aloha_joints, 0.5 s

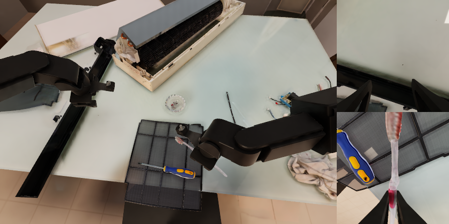R joints -54 30 109 -123 -57 -47 73, 334 -85 89, -3 2 -100, 81 -59 -3, 11. L joints 53 -53 -73 87 34 -45 -55, 544 305 116, 22 1 -98, -97 -5 -22, 60. Torso joints 20. Base. Camera 216 27 582, 50 0 -87, 0 -100 0
[0.924, -0.926, -1.269, 1.527, 0.597, -0.784, -0.959, 0.60, -0.935, 0.526, 1.902, -2.149, -0.986, -0.829, 1.277, 0.11, 0.020, 0.000, 0.000, 0.000]

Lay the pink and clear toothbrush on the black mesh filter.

[0.924, -0.926, -1.269, 1.527, 0.597, -0.784, -0.959, 0.60, -1.008, 0.310, 1.981, -1.988, -1.039, -0.615, 1.238, 0.00, 0.020, 0.000, 0.000, 0.000]
